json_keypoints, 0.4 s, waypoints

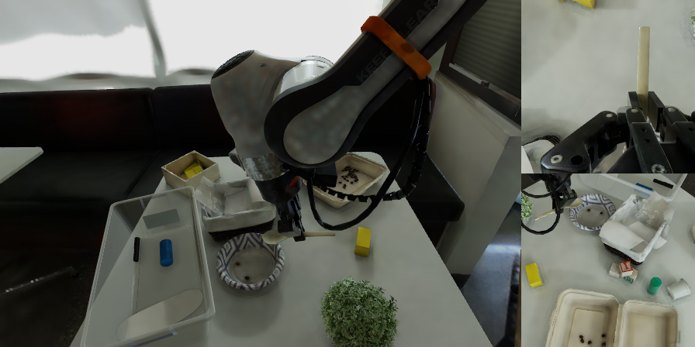R 498 148 122, -22 -16 -96, -52 85 -3, 10. Camera 291 481 544, 54 -61 -57, -78 -63 -7
{"arm": {"points": [524.2, 167.9, 237.8, 506.0, 135.7, 122.6, 490.3, 161.2, 121.9]}}

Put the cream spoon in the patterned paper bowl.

{"arm": {"points": [588.9, 220.2, 208.7, 567.3, 176.4, 98.6, 551.1, 189.0, 98.6]}}
